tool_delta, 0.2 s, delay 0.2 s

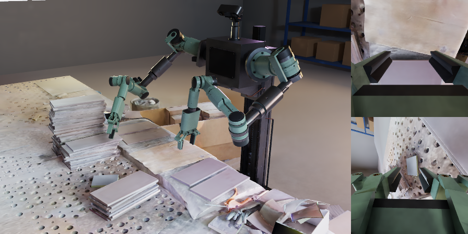R -328 733 1760, -18 64 -74, 5 76 65, 38. L 51 757 1665, -12 99 11, 72 1 70, 71. Camera 908, 0 34 94, 100 0 0

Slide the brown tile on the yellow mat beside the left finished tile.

done
